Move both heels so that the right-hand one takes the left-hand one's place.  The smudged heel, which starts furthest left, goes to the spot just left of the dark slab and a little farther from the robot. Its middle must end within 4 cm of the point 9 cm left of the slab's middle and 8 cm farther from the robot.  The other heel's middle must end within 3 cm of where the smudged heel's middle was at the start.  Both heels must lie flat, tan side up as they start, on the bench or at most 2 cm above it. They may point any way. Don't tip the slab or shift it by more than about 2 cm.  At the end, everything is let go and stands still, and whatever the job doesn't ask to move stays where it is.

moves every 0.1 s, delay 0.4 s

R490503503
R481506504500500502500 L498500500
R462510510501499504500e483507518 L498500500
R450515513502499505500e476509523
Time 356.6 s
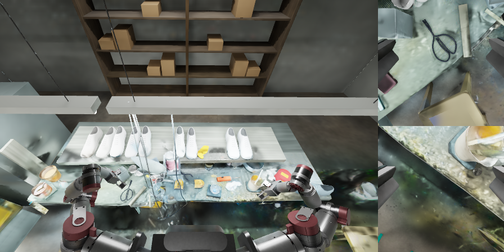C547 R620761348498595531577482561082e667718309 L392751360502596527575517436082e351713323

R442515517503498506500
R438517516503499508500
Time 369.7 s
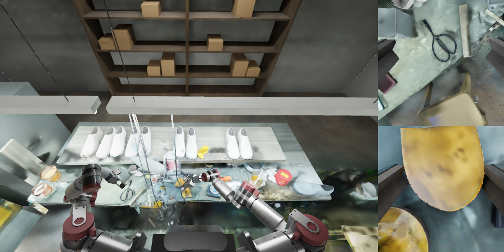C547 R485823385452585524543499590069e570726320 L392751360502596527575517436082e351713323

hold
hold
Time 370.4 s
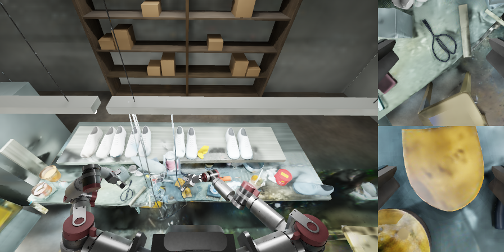C547 R484821384452584524543500590081e571726320 L392751360502596527575517436082e351713323

R516490492495522495500
R515495490495523495500
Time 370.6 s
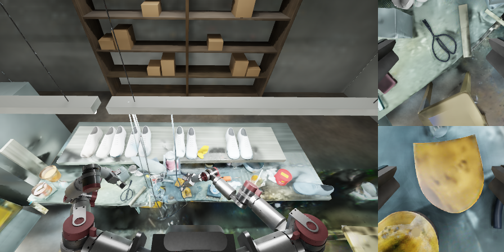C547 R484817384452585524546501589081e574728322 L392751360502596527575517436082e351713323

R514496489495524495500e484498489
R513500485494522496500e482498487
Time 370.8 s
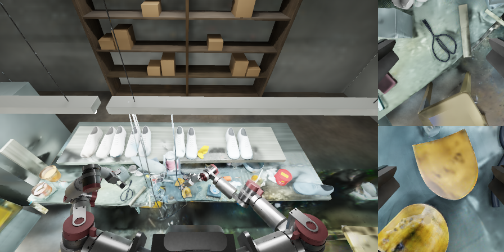C547 R487813382458587527560504580081e577729323 L392751360502596527575517436082e351713323

R512504481494522496500
R505510486496513497500
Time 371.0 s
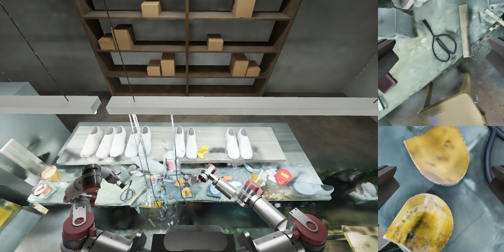C547 R492812381467590529574505567081e577729323 L392751360502596527575517436082e351713323

R496512491499503499500
R496508496
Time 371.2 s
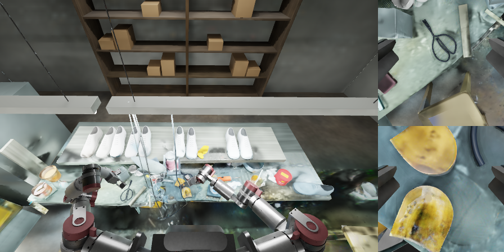C547 R495811379475592532585505553081e573728321 L392751360502596527575517436082e351713323

R498502498
hold
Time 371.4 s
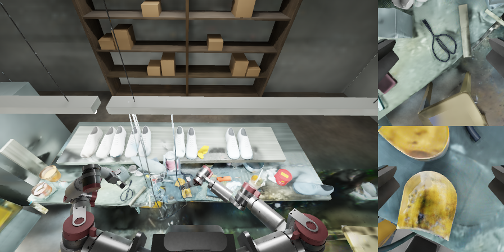C547 R498813376482594530592505540081e570728319 L392751360502596527575517436082e351713323

hold
hold
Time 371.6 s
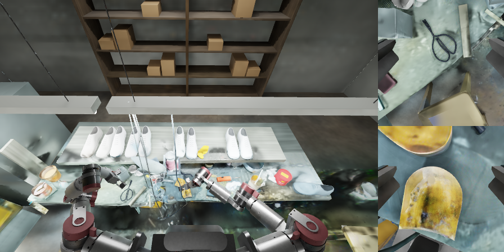C547 R497814375483594530592505538081e569727318 L392751360502596527575517436082e351713323

R496507496
R493514492
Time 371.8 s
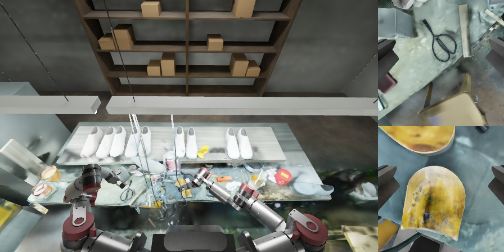C547 R496815374483594530592505538081e568727317 L392751360502596527575517436082e351713323

R494516492
R496515495
R498512497
R499508498
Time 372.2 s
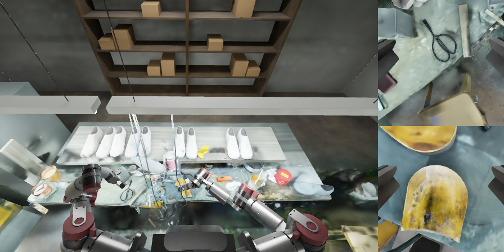C547 R496817374483594530592505538081e567727317 L392751360502596527575517436082e351713323

R499504499
hold
